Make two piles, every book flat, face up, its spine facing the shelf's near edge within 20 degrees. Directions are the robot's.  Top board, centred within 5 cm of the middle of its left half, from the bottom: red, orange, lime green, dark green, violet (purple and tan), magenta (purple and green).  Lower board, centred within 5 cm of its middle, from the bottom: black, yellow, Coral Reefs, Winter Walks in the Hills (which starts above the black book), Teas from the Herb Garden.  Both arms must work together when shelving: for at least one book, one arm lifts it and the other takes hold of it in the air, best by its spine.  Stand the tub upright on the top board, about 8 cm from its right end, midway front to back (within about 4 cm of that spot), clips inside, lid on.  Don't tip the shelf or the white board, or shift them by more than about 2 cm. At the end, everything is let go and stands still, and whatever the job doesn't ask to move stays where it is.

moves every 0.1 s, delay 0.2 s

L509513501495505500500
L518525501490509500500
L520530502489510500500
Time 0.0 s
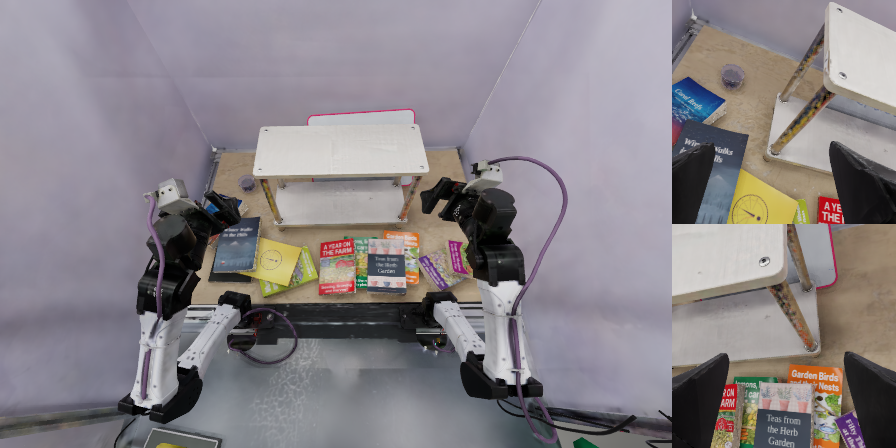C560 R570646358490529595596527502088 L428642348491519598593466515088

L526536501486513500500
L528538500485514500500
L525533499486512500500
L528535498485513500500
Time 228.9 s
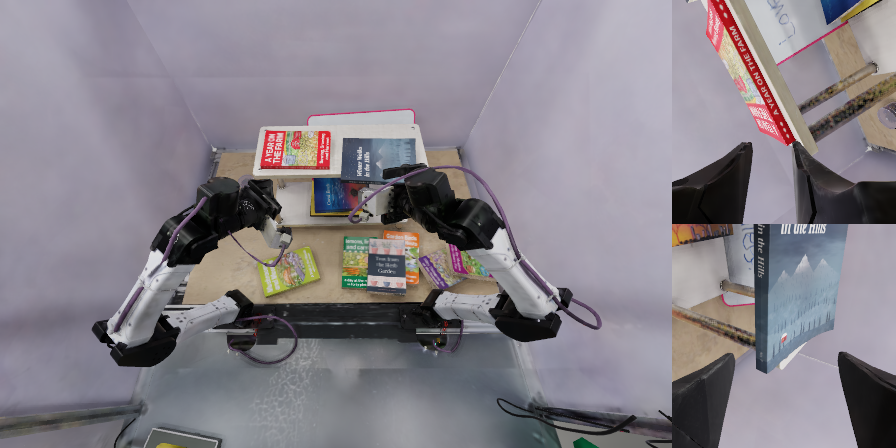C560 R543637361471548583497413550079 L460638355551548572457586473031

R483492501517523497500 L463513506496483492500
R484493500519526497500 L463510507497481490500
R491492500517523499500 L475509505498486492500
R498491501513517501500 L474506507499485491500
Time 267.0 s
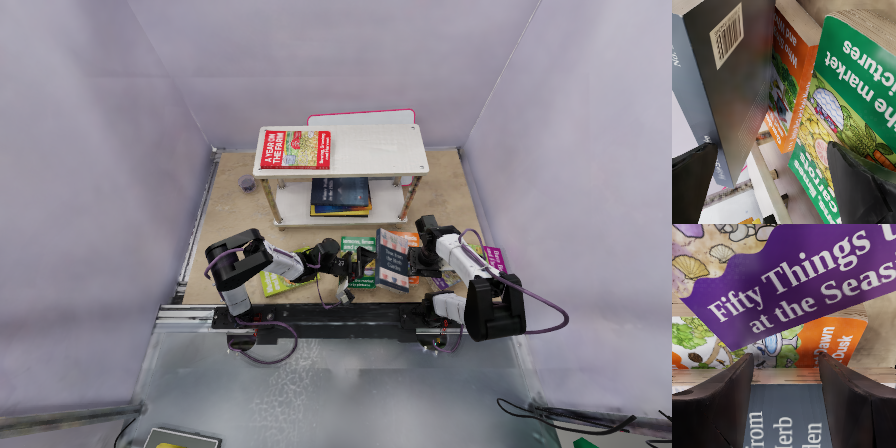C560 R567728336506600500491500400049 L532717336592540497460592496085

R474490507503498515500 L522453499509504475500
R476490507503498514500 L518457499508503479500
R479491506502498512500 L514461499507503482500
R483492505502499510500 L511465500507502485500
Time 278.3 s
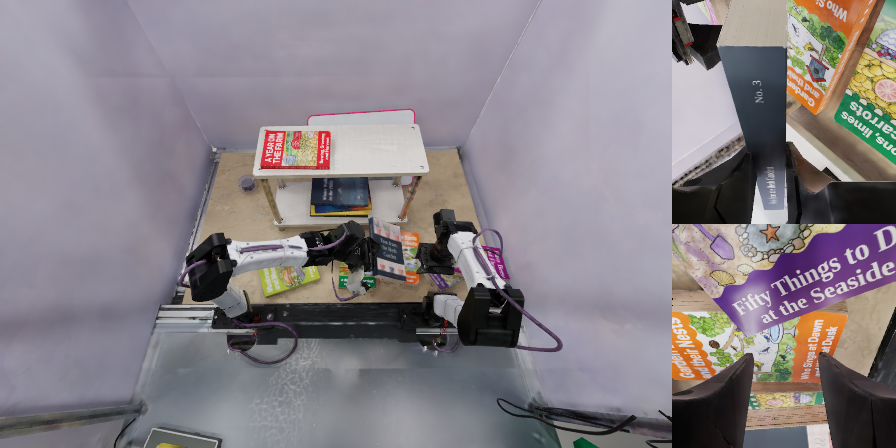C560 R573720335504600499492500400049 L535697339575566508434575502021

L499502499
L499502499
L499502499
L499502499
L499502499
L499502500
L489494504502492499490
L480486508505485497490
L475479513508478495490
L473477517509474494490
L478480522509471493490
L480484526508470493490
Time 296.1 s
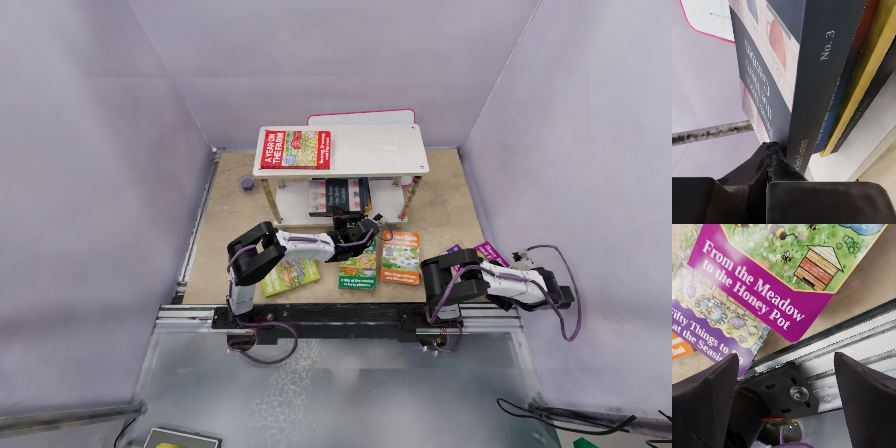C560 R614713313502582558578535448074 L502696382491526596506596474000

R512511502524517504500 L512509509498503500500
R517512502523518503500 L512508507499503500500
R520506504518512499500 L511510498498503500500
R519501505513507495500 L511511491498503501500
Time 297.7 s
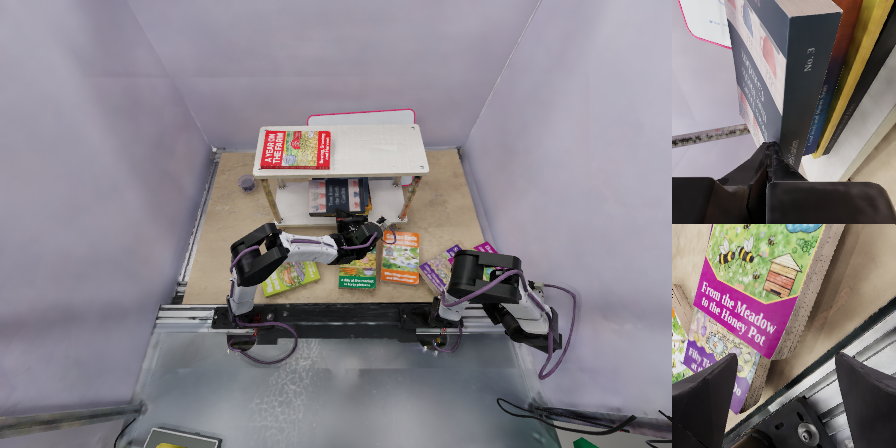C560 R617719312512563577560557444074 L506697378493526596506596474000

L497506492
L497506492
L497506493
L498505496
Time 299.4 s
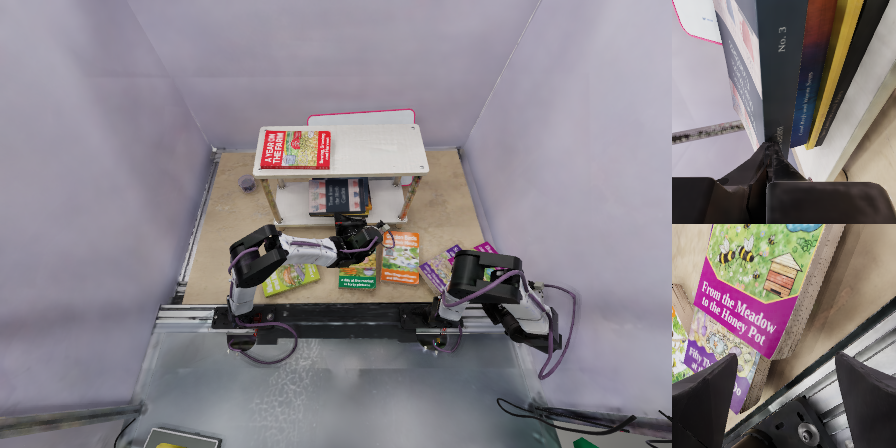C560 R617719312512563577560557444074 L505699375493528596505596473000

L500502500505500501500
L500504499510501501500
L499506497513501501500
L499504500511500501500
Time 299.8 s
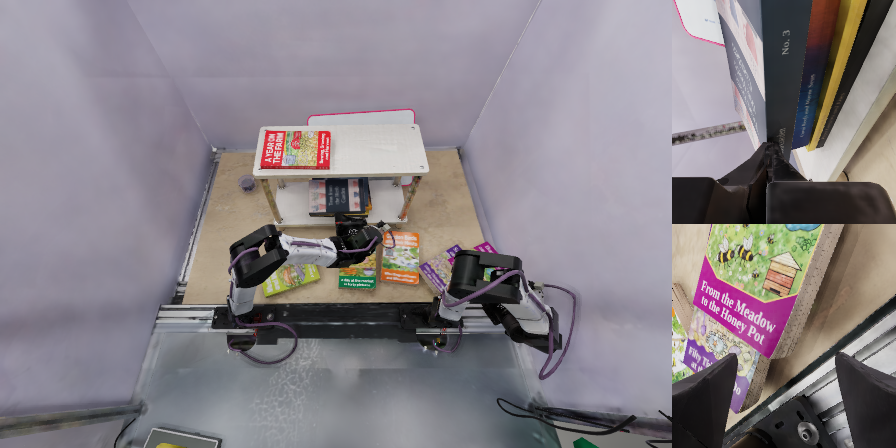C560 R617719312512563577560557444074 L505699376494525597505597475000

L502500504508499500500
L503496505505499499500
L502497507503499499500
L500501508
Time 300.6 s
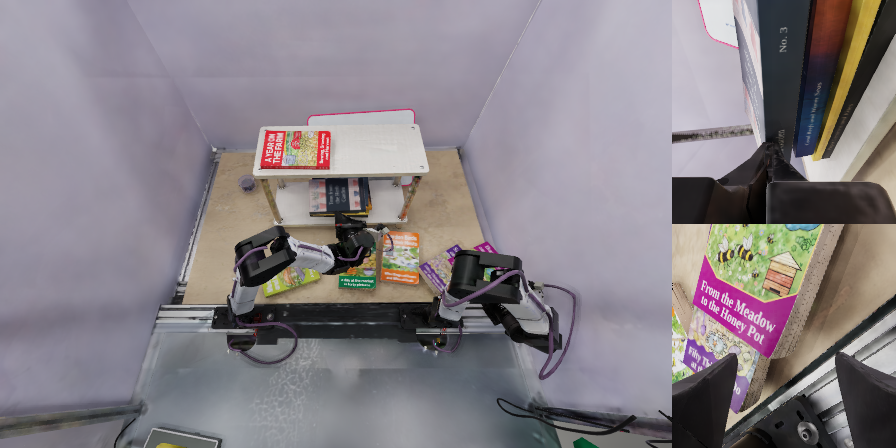C560 R617719312512563577560557444074 L505699377496516599504599484000

L501503515
L502503515
L503502515
L504502516
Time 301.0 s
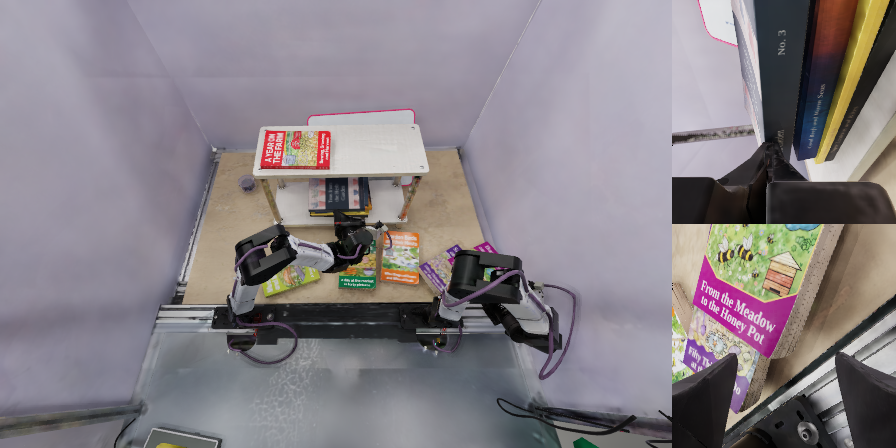C560 R617719312512563577560557444074 L504699379495516599503599485000

L504501517
L505501516
L505501516
L505501516
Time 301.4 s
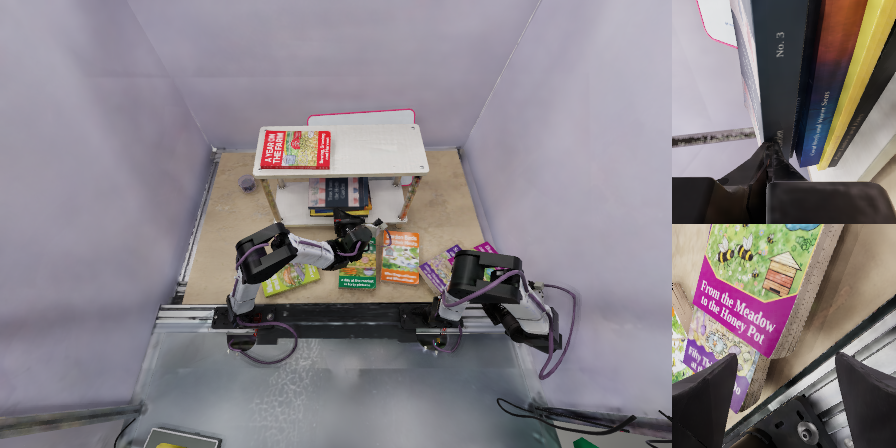C560 R617719312512563577560557444074 L504699381494516599503599484000

L505501516
L505502513
L504502511
L505502508
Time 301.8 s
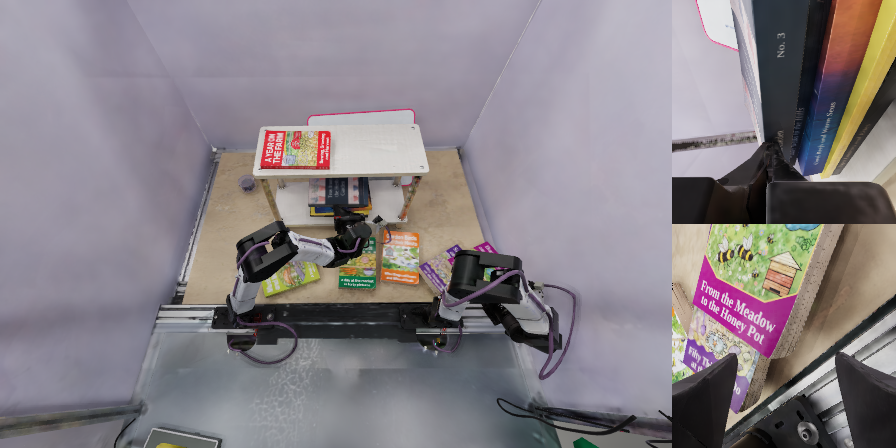C560 R617719312512563577560557444074 L504699384494516599503599484000

L505502508
L505502508
L505502508
L504502507
L502502504
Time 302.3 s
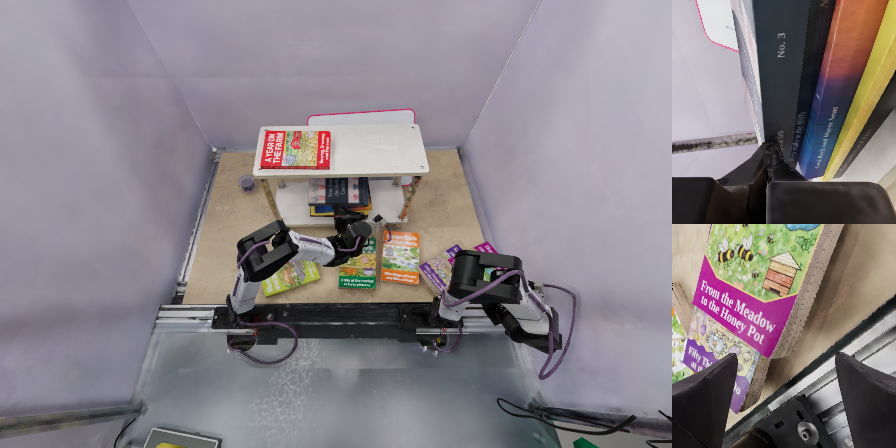C560 R617719312512563577560557444074 L504699385494516599503599485000

L501501502
hold
hold
hold
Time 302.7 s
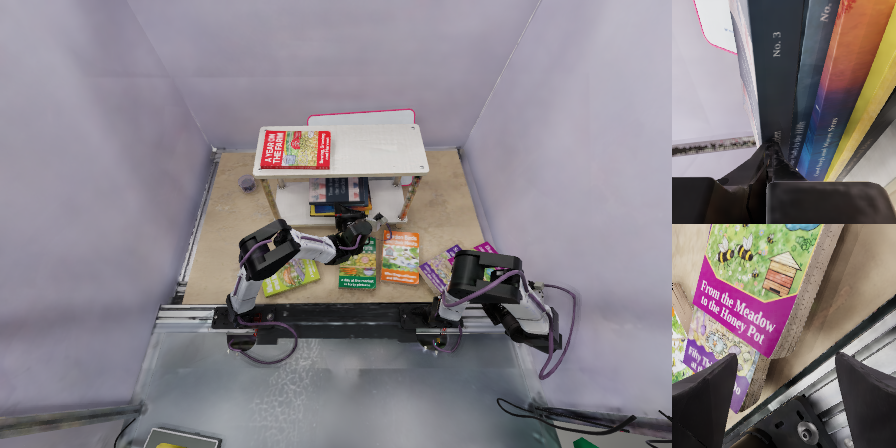C560 R617719312512563577560557444074 L505699386494516599504599484000

L501500494
L501501489
L501501485
L500501486
L499501484
L499501482
L499501479
L497501478
L495501477
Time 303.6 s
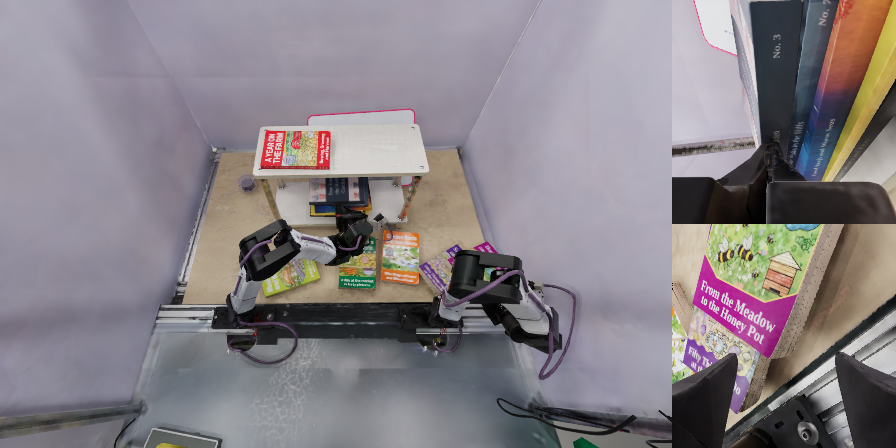C560 R617719312512563577560557444074 L506699385496516599505599484000

L492501480500498502500
L491499484500497502500
L491498486500497502500
L491497487500497502500
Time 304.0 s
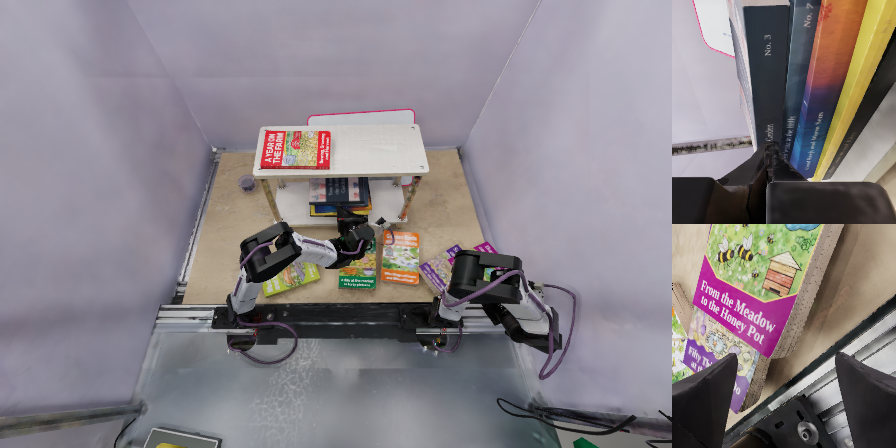C560 R617719312512563577560557444074 L507700382496516599505599484000

L492497487
L492497488
L493497489
L495496492
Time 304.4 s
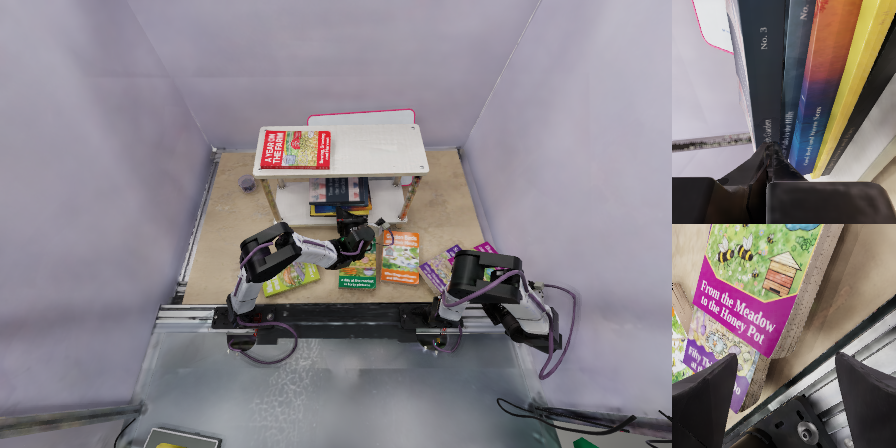C560 R617719312512563577560557444074 L506701381495516599504599484000

L497496497
L498499499
hold
hold
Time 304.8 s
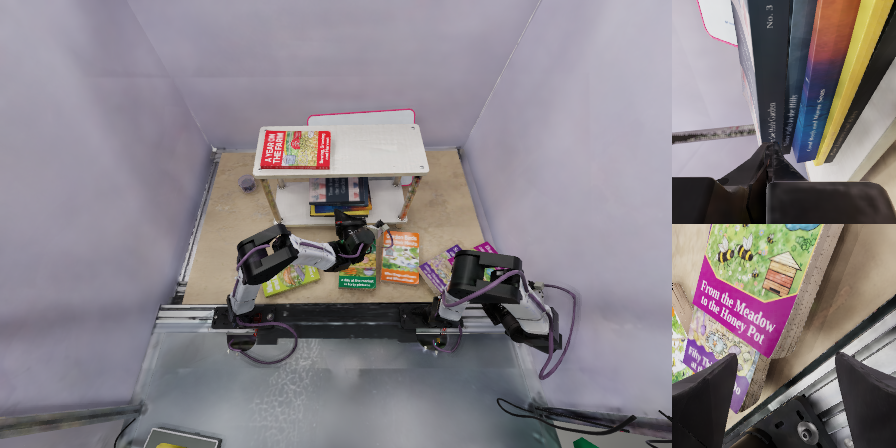C560 R617719312512563577560557444074 L505699379494516599504599485000

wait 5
R497508504500501500500
R494516507500502500500
R491524510500503499500
R489529512501504500500
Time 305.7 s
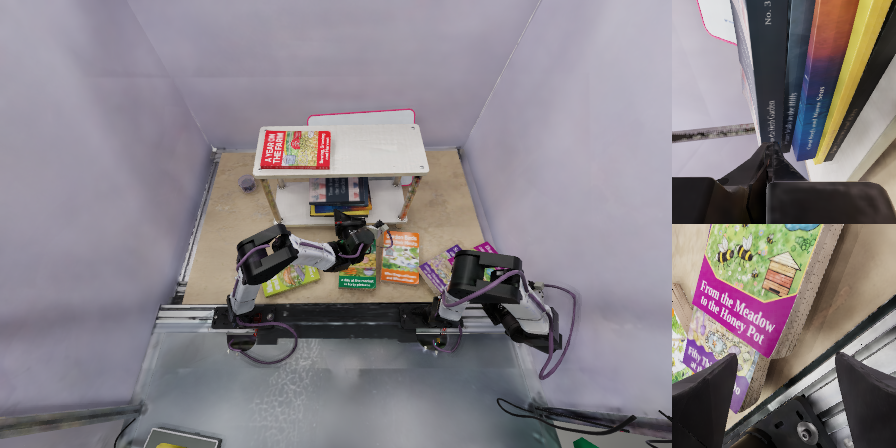C560 R617719312512563577560557444074 L504699379493516599503599485000

R495520510500503498500
R501511506500503497500
R502503510503502498500
R497500517506502500500
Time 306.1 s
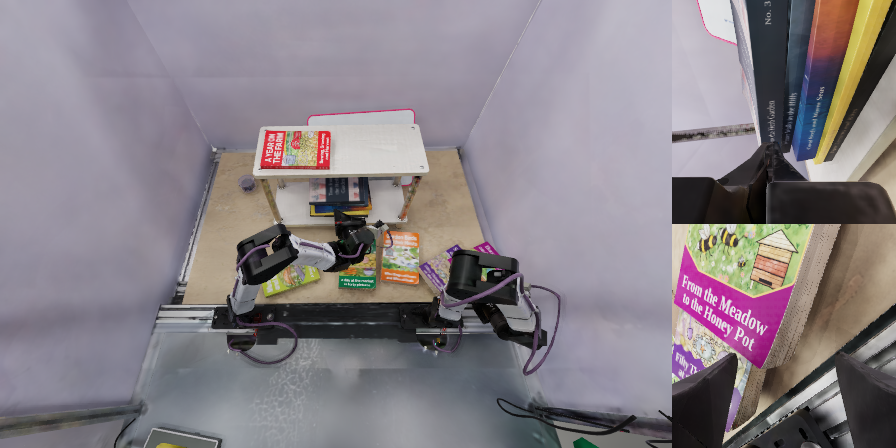C560 R614727314513564576558557442074 L504699379493516599503599485000

R491500524509501502500
R490498527511502503500
R491497527511502502500
R492496527512502503500
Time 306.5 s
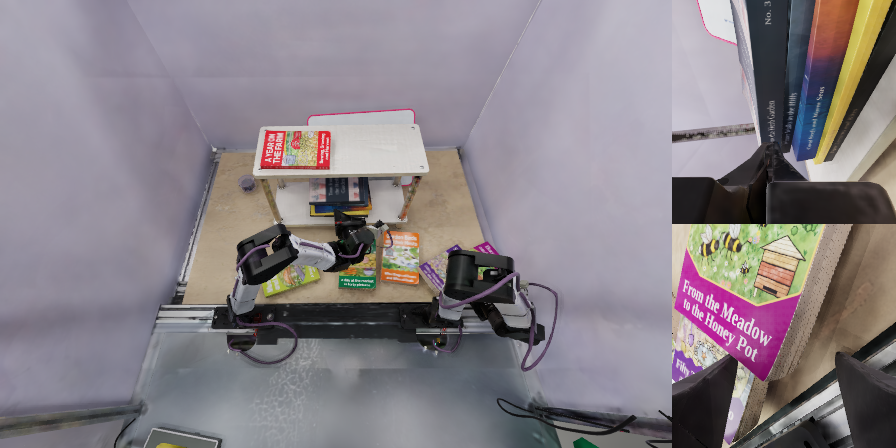C560 R612727317512563577557559443074 L504699379493516599503599485000

R494496521510502502500
R498497514508503501500
R501488508509505505500
R502480506512506509500
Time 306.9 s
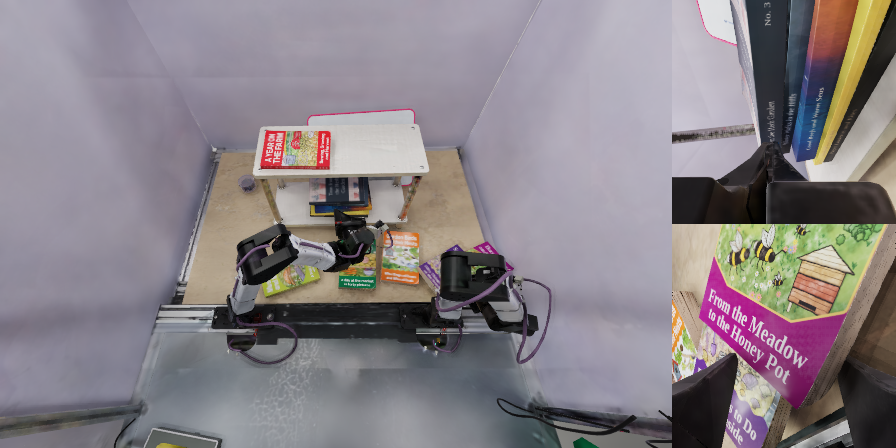C560 R610727323510557581555565447074 L505699379494516599503599484000

R503472506515507514493
R505467505516508517493
R503465508517507517490
R501465510517507517495
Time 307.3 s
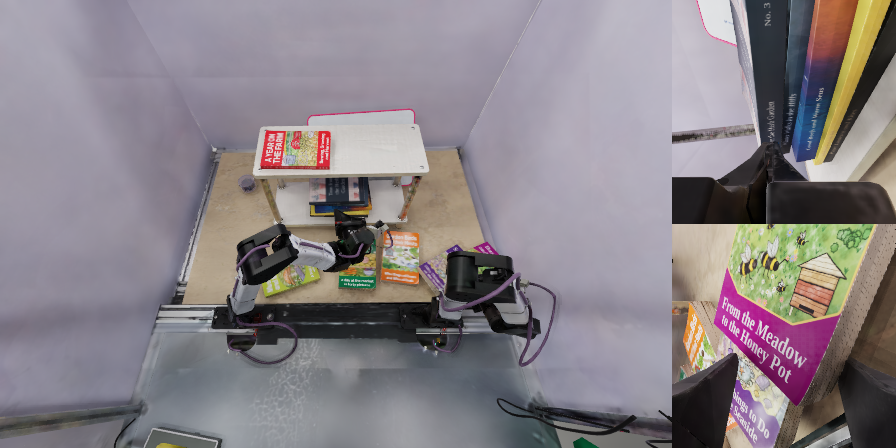C560 R611722323509552585544574449068 L505699379494516599503599484000

R499471510514506513481
R499477509511505508484
R499482508508504504472
R500485507507503503483
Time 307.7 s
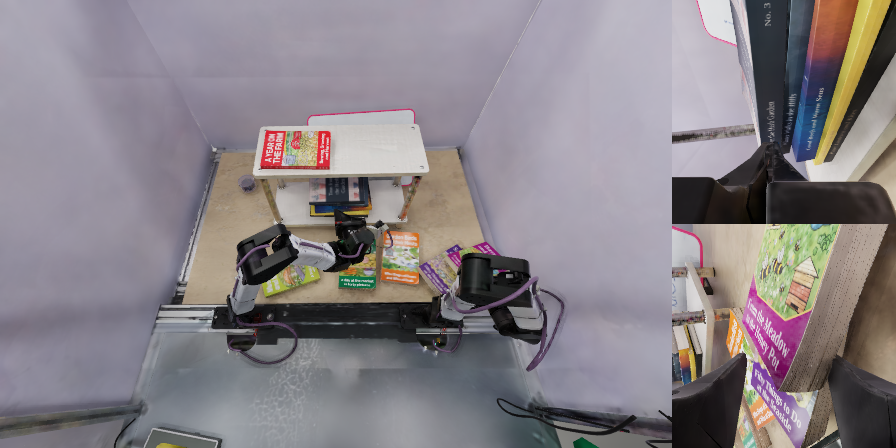C560 R612717324507546588533583454054 L505699379494516599503599484000

R502486506506503502472
R503487505505503501481
R502488504505502500469
R502491503503501498472
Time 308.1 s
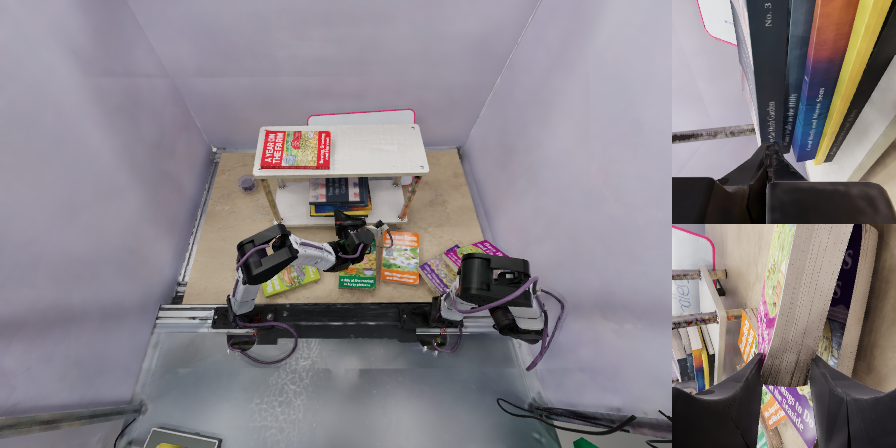C560 R611714325506543590528586457029 L505699379494516599504599484000

R502492503503501498473
R502493503503501497473
R502493503503501497490
R502493503503501497490
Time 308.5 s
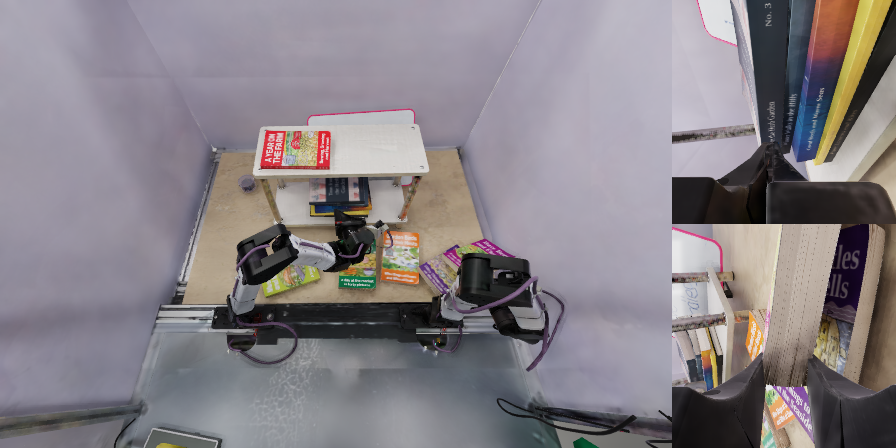C560 R611714325506543590527586457028 L505699379494516599504599484000

R502493502502501497490
R502494502502501498490
R502496502
R502498501
R502499501
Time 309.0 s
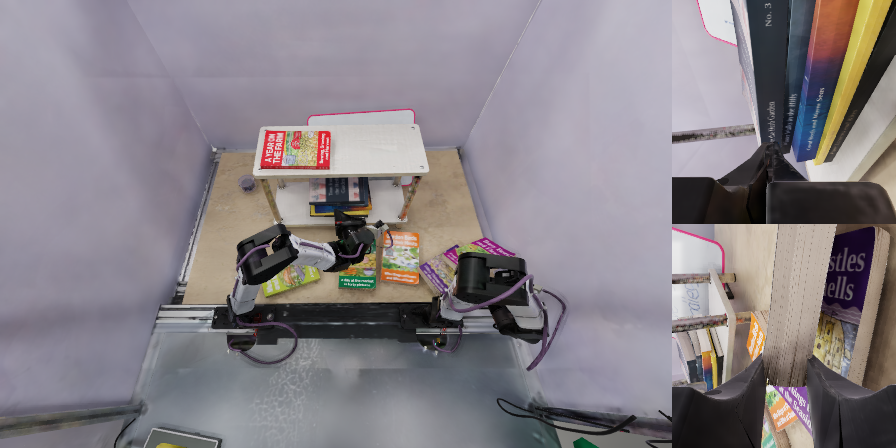C560 R611712326507542590528586458027 L505699379494516599504599484000

hold
hold
hold
hold
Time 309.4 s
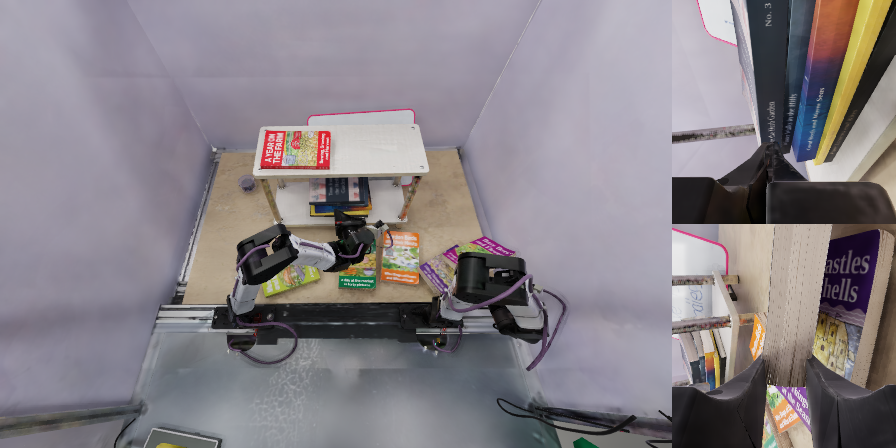C560 R612712326508541591527587459026 L505699379494516599504599484000

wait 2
R502501499
R502501499
hold
R501485500
R500470500
R496451509
R487440518
R477432529501501508490
R473427534503503512490
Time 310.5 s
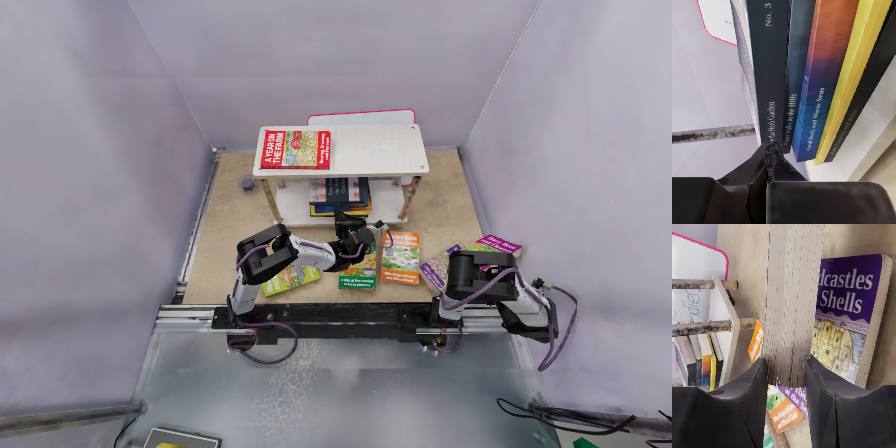C560 R614704326511543590535583456025 L505699379494516599504599484000

R473425535505506515490
R476425533506508516490
R484448523506508516490
R495470513504507514490
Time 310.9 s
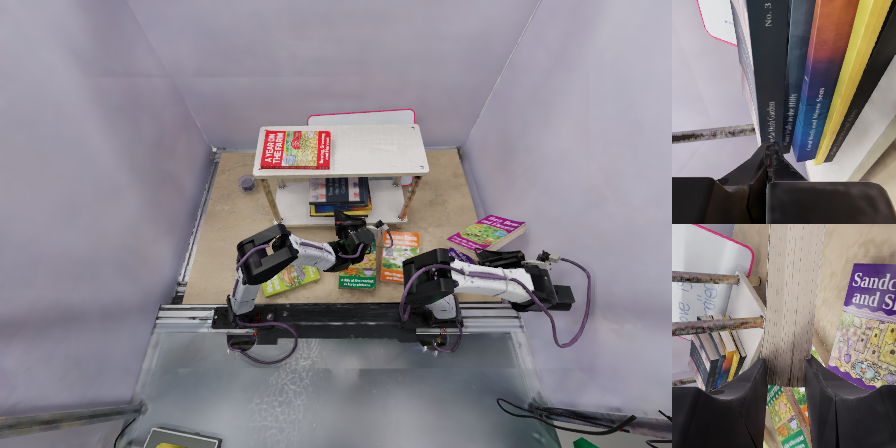C560 R606680336510544589538581455024 L505699379494516599504599484000

R504490505503506512490
R508498502501505508490
R507498501501503503490
R506498501
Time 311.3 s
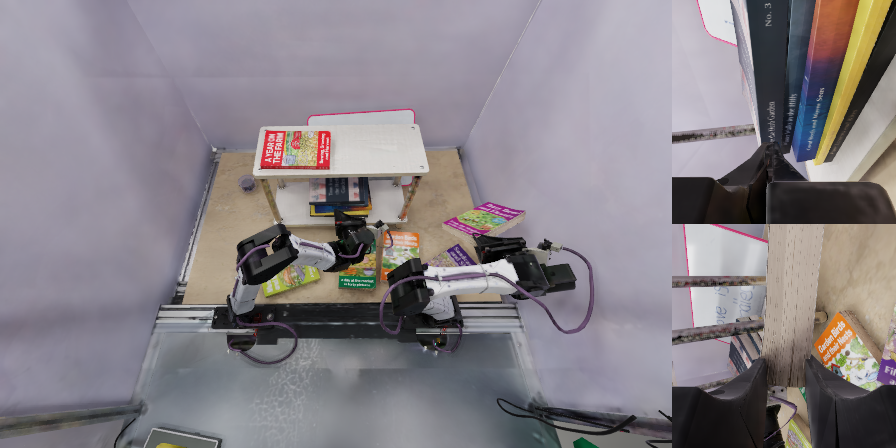C560 R603673339509543590528586456024 L505699379494516599504599484000

R506499500
R504499500
R502500500
hold
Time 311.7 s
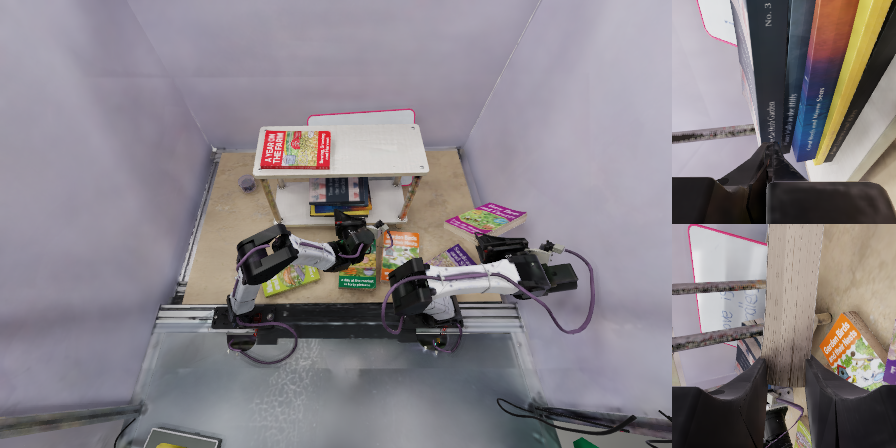C560 R604673339510542590525586456024 L505699379494516599504599484000

hold
hold
hold
hold
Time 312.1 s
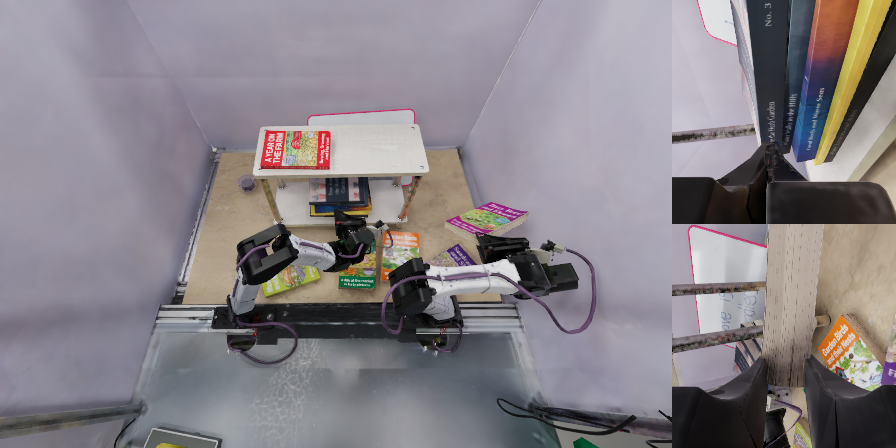C560 R604673339511542590526586457024 L505699379494516599504599484000

R495481507501501500490
R490462514
R488448519502503500490
R488443521502504499490
R493452518502507501490
R499459516501510503490
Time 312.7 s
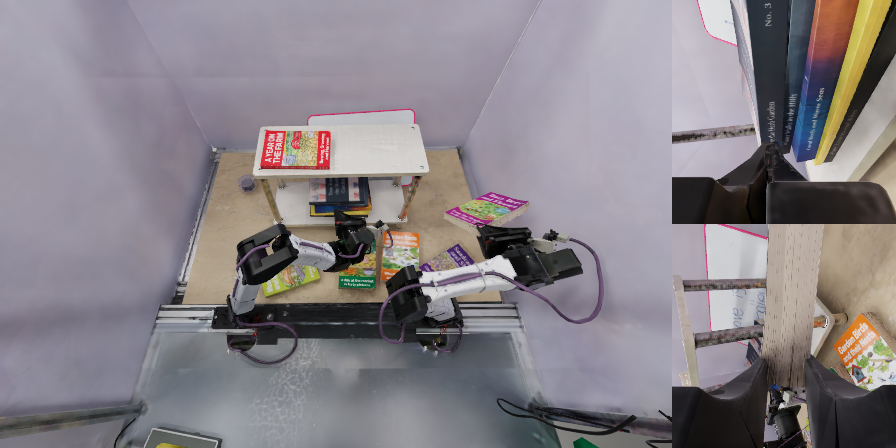C560 R601662343509540591527587459024 L505699379494516599504599484000

R505465515500511503490
R507468514500512501490
R508468514501511499490
R510469514502512498490
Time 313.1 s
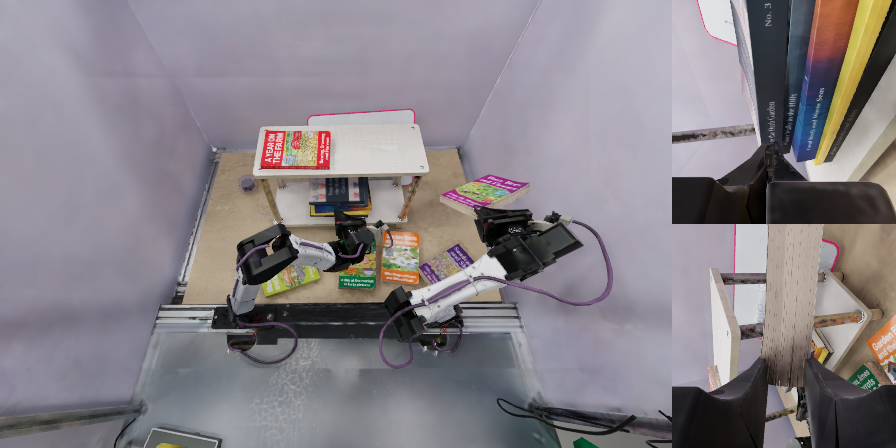C560 R595649348508538592524589462024 L505699379494516599504599484000

R511469514503512497490
R511469515503512496490
R510467515504512495490
R509466516505512494490
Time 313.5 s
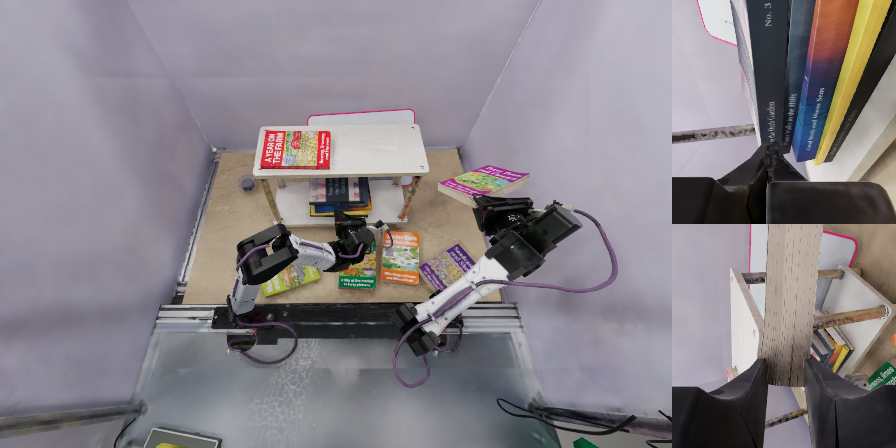C560 R592642352508537592520590462024 L505699379494516599504599484000

R507466516506513494490
R506465517507513494490
R502463517508514495490
R500461518510514495490
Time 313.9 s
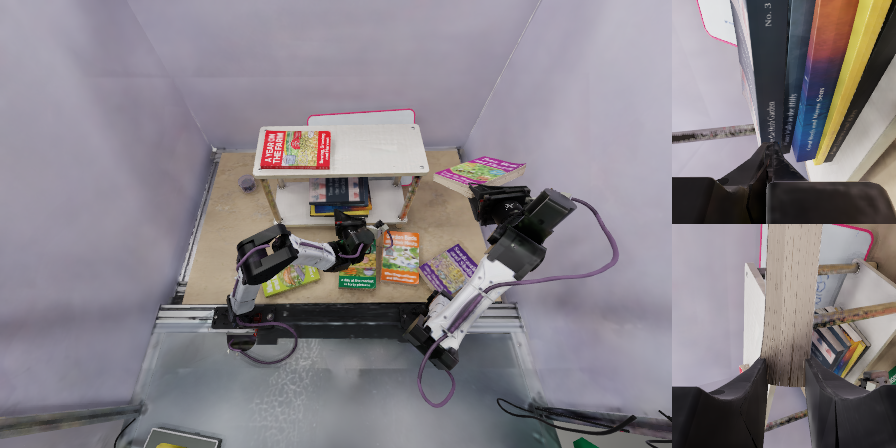C560 R587636355507538592519591462024 L505699379494516599503599484000

R494460518511514496490
R491459517513515497490
R500462514513516497490
R501462513514518498490
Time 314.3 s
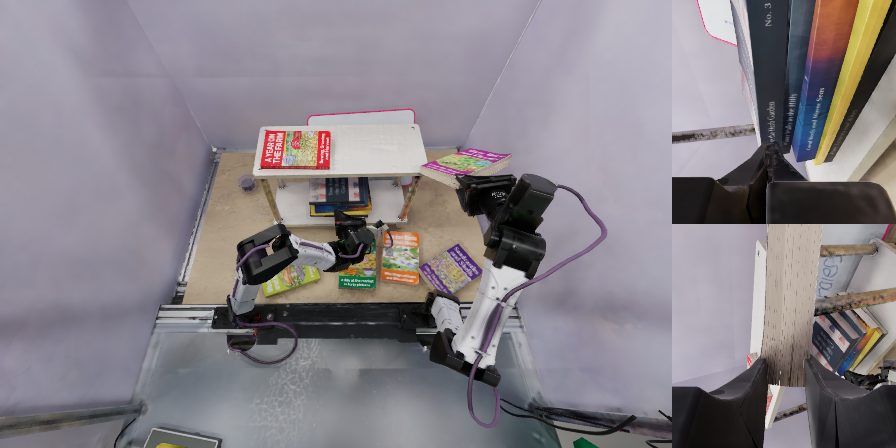C560 R575631359501538592520590462024 L505699379494516599503599484000

R500462514515519499490
R493460514516519499490
R486460512516517501490
R490460513517520503490
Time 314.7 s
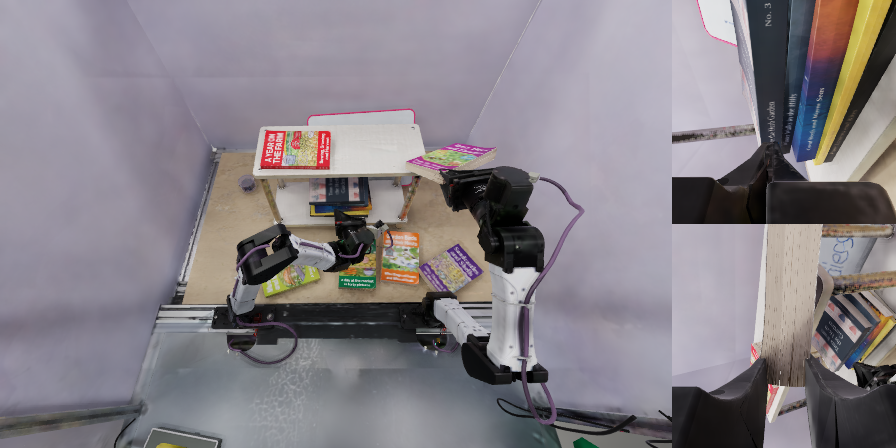C560 R563629360497538593522591464024 L505699379494516599503599484000

R491459512518522505490
R503462512517522505490
R502464510517522507490
R499466508516522508490
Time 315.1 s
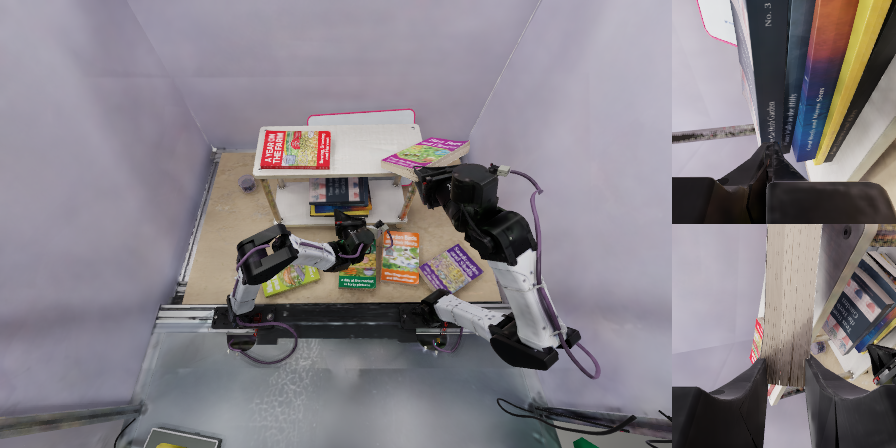C560 R550627361495536593524591466024 L505699379494516599503599484000

R491467505516521508490
R494469506515519508490
R496474507514520508490
R494480506513521508490
